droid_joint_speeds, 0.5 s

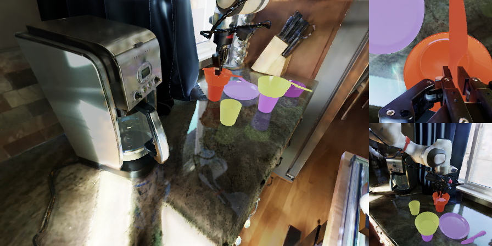R joints -12 22 1 -99 0 122 -22, 646 -120 138, 0 0 -100, -20 98 0, 15. Camera 270 537 428, 52 -60 -61, -75 -66 1

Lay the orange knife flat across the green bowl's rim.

[0.00, -0.01, 0.00, -0.01, 0.00, 0.01, 0.00, 1.00]
